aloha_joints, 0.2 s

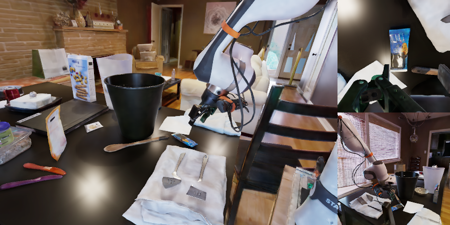R joints -7 0 -4 -154 49 174 -44, 461 -132 130, 37 1 -93, 23 97 10, 73. Camera 157 500 479, 53 -74 -41, -80 -60 4
[-0.115, 0.006, -0.070, -2.690, 0.858, 3.044, -0.765, 0.82]

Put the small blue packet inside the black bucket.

[-0.117, 0.097, -0.013, -2.610, 1.264, 3.109, -1.151, 0.81]
